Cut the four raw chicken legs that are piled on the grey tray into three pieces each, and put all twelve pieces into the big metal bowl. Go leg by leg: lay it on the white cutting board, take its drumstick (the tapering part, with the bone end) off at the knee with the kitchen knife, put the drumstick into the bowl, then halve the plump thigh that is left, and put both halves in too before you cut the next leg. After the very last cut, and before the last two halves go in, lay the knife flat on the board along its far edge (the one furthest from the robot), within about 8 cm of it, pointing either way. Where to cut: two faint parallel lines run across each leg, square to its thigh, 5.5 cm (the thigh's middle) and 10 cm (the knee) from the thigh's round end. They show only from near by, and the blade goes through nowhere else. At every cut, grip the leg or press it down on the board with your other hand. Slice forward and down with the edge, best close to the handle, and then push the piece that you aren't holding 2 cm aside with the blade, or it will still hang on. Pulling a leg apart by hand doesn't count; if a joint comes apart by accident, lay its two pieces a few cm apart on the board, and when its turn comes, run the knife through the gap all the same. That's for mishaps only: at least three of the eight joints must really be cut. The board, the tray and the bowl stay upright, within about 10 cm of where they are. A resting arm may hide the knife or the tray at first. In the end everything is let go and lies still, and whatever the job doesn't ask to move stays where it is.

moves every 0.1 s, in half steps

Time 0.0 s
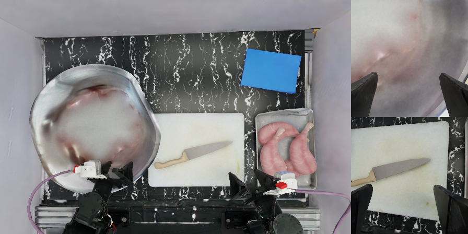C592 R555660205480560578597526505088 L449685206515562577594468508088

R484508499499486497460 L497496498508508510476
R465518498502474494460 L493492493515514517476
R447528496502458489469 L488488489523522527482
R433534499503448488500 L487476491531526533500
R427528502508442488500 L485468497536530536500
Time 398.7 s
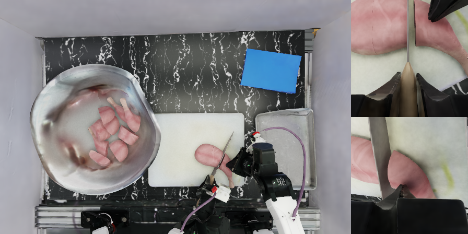C592 R553703200470594514587533462000 L537706186535557574590501456020

R507518490494498494500 L491480521507490497490
R508518488494498494500 L495482518505490496490
R508518488494498494500 L510482507506496492490
R508518488494498494500 L519482496502500489490
R505518489494498494500 L526482493503502488490
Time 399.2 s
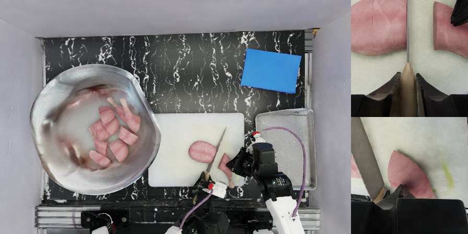C592 R553703200470594514587533462000 L532706189529558577592507461020

R505518489494498494500 L526482493502502487490
R506518487494498494500 L526482493502502487490
R508518488494498494500 L526484493501502488490
R508518488494498494500 L525484495501502488490
R508518488494498494500 L521486497502502489490
R505518489494498494500 L519486496501504491490
R505518489494498494500 L518490495500504493490
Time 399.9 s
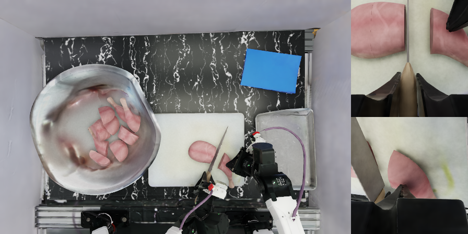C592 R553703200470594514587533462000 L533704189530555578592503462020

R506518487494498494500 L511494495
R508518488494498494500 L507496497
R508518488494498494500 L504498498
R508518488494498494500 L504498498
R508518488494498494500 L504498498
R508518488494498494500 L504498498
R506518487494498494500 L504498498
R506518487494498494500
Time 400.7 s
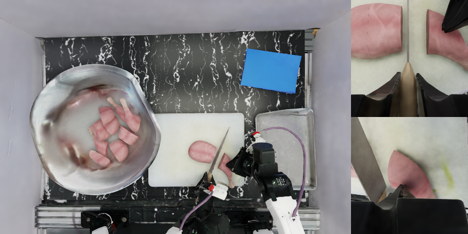C592 R553703200470594514587533462000 L534704189531555578592502461020

R505518489494498494500
R508518488494498494500
R508518488494498494500
R508518488494498494500
R505518489494498494500
R505518489494498494500 L502480494
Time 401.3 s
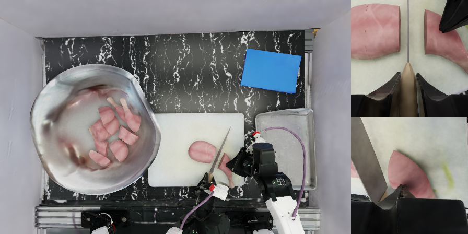C592 R553703200470594514587533462000 L535704189532555577592501460020

R505518489494498494500 L504462486
R508518488494498494500 L497438469
R508518488494498494500 L485424457
R508518488494498494500 L473426451
R506518487494498494500 L455442444501494506490
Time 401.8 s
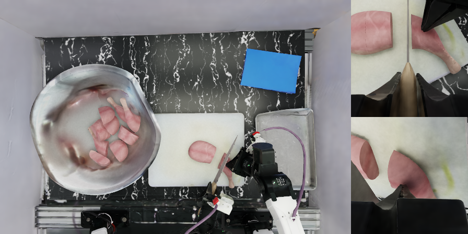C592 R553703200470594514587533462000 L537690182537555575590499457020

R506518487494498494500 L442462442502490508490
R508518488494498494500 L431478438501490510490
R508518488494498494500 L421494438502490511490
R508518488494498494500 L409506442502492511490
R506518487494498494500 L397520449503492514490
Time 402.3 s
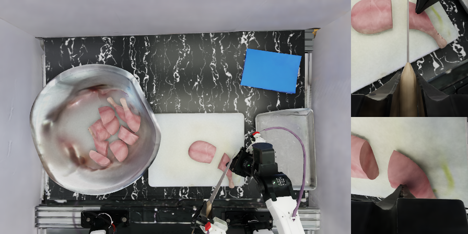C592 R553703200470594514587533462000 L529681168540555573589496455020

R505504489494498494500 L389534458502494516490
R505492489494498494500 L388538467502496516490
R508478488494498494500 L387540471500498514490
R508480488494498494500 L413536486503496514490
R506458492497498493500 L417536484503496514490
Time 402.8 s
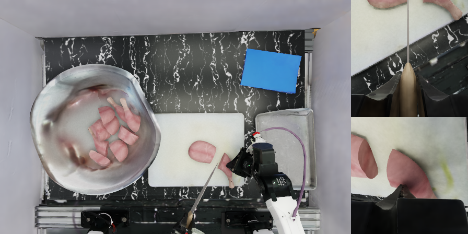C592 R554703199471595512587532462000 L513682159541558571588496452020

R504440493499498494500 L415540480503498514490
R503420499 L396550472501502517490
R501426506 L413542483503500517490
R499438502511492498540 L415538484502498516490
R497454493515486496540 L414540481502498516490
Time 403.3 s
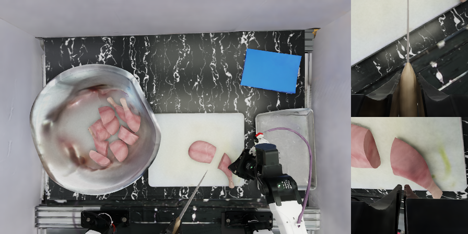C592 R555697199473596511588529462022 L502683153544559567586494449020

R498460492519482493540 L396552472501502520490
R499464497518486495540 L410546484504500519490
R499472494521480494540 L411542486502498518490
R499482494523478494529 L414544489504498519490
R497486493526476493507 L410548488506500521490
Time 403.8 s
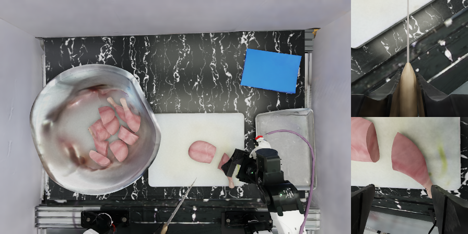C592 R555695197475595516591529471082 L490685146547562562583493444020

R496486499534472492500 L415546491506500521490
R496484507541468489500 L426540499507496519490
R497488508545464489500 L443538510509494518490
R496488509548462489500 L455538513511494519490
R497490512549460487500 L465536520511492519490
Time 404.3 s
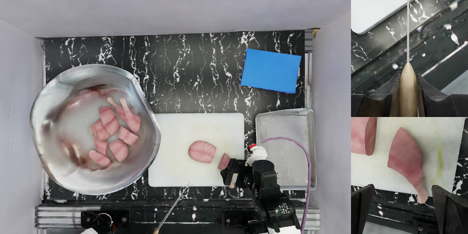C592 R555696194475593528596527494083 L483686143548564560582492443020

R496490514551460488500 L470534521512492518490
R495488518551460488500 L472532520512494518490
R497488519551460488500 L473532518512496518490
R496484521554460488500 L476528518513496516490
R493484522554460488500 L483520515511496512490
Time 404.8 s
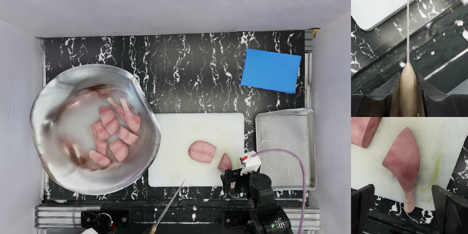C592 R556699192473586543596519521083 L480689144543565562583499444020

R491484521554460488500 L491508511508498506490
R490482522553460489500 L498500506
R490482522550464490500 L501496503
R492480523549466492500
R489474524538474494500
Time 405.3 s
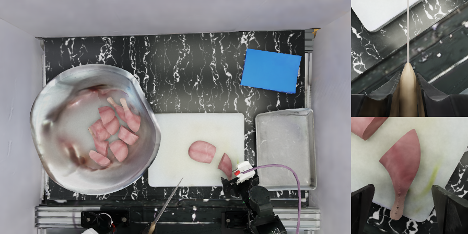C592 R556702191469577555590506542083 L479690146541564565583502445020

R488472526528482497500
R488468526522490500500
R488472521516492501500
R488474518513494502500
R489476517512494503500
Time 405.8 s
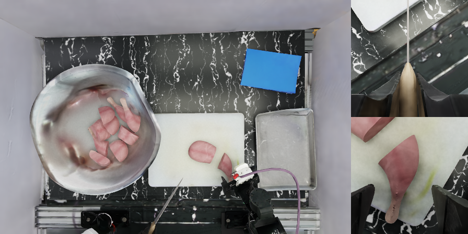C592 R556701193468575558588502547083 L479690145541564565583502445020

R490476515512496503500
R493478514509498504500
R493484510508498503500
R496490507
R495492504
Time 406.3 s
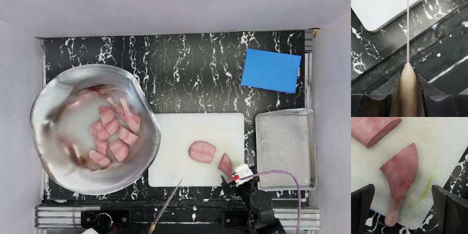C592 R555699194466572561588500548083 L479690145541564565583502445020

R496494502
R497494501
R499494502
R499494502
R499496502
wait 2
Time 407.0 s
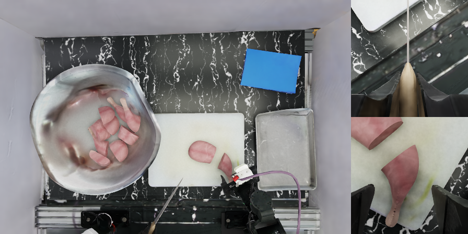C592 R555698195466571561587500549083 L479690145542564565583502445020

hold
R498518499498502499500
R496536499498504499500
R494552498
R498568496496508499500
R506570492494510498500
R505560496496512499500
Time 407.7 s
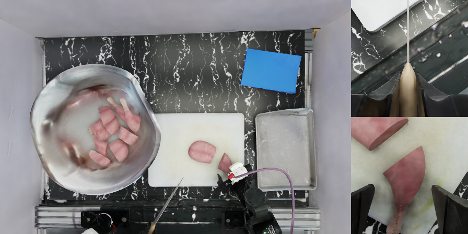C592 R552704195464571561587501550083 L479690145542564565583502445020

R506546499498512499500
R507542497498510499500
R509536494498510499500
R511532491497508498500
R511528491495508497460
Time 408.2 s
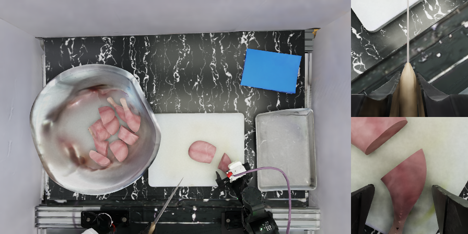C592 R551706196465569563587500549078 L479690145542564565583502445020

R512528489494508498460
R512528486492508497460
R512528486492508497460
R513528484492506497460
R513528484491504496460
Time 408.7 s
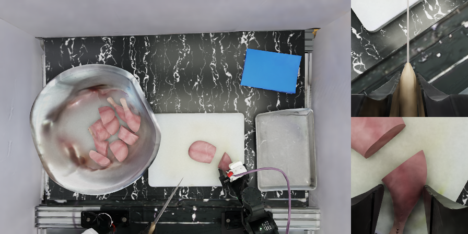C592 R551706197465567565588500547056 L479690145542564565583502445020

R509506482491500496490
R509486479489498495490
R497446483489492495490
R484408487489486495490
R455396503495482497490
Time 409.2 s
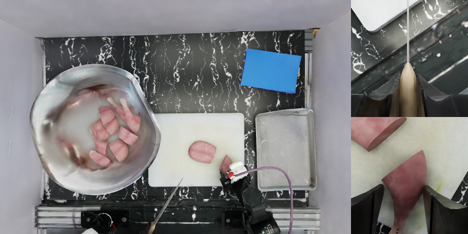C592 R551702195466572561588501548056 L479690145542564565583502445020

R428400517503480499490
R414424517504480501490
R416444519500486500490
R417440527505490503490
R412428535510492507490
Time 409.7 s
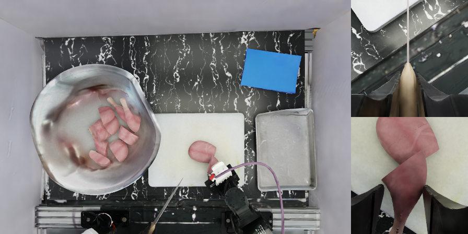C592 R536694196460575553580501560056 L479690145542564565583502445020

R435434533512496508490
R431432536512496508490
R427430538511496509490
R409424540512492511490
R426432532512492511490
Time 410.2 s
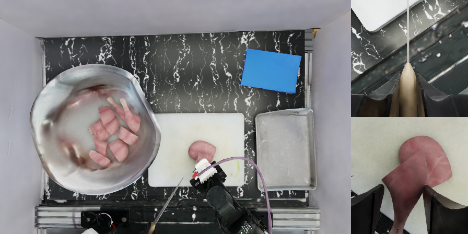C592 R523689200457574551577501564056 L479690145542564565583502445020

R430434530511494509490
R426432532511494509490
R405424538511490509490
R424430531511492509490
R428434529511492509490
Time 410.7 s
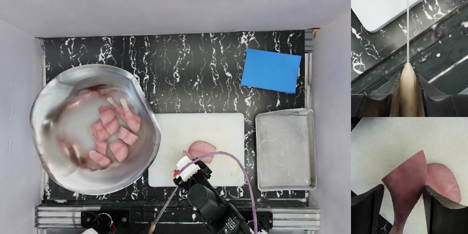C592 R510684204453573550573501568056 L479690145542564565583502445020

R430434526509492508490
R411430530509490508490
R426434525509492508490
R427438524509492508490
R427442524509492508490
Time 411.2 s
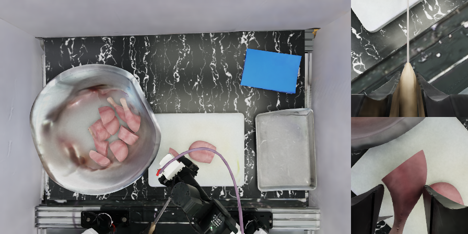C592 R498680207450572548569501572056 L479690145542564565583502445020

R411440530509490508490
R427446524509490508490
R425450522509490508490
R425452522507490507490
R405450528508488510490
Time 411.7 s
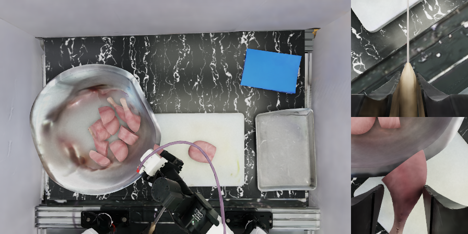C592 R484678211447571546566501575056 L479690145542564565583502445020

R422452523508490510490
R425458520509488508490
R423458519509486508490
R402456524508484510490
R421456517508486510490
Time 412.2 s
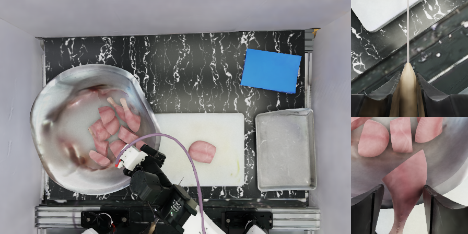C592 R469679215444570544562501578056 L479690145542564565583502445020

R425460515507486507490
R425460515507484507490
R404456522509482508490
R422458516508482510490
R430476509506482506490
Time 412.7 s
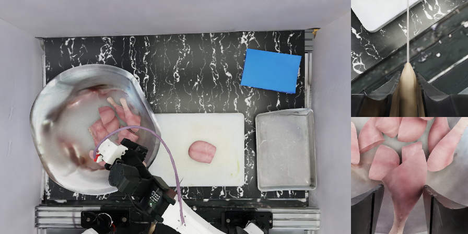C592 R455681219441569542559501581056 L479690145542564565583502445020

R436490506505482503490
R421492515506482506490
R428514510505484503490
R448534502502486501490
R466538497501490498490
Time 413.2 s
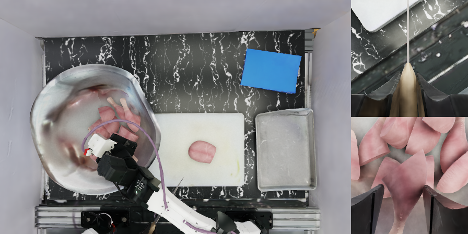C592 R445692221441572538555501584056 L479690145542564565583502445020

R476510501503492502490
R475496505506492506490
R474486507506492509490
R471482507506492509490
R471486507506492509490
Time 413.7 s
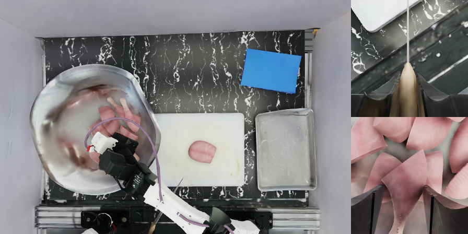C592 R445700220444575536555501584056 L479690145542564565583502445020

R473482508506492509490
R475486505507492507490
R478492505506492506490
R481496504504492505490
R482502502503492502490
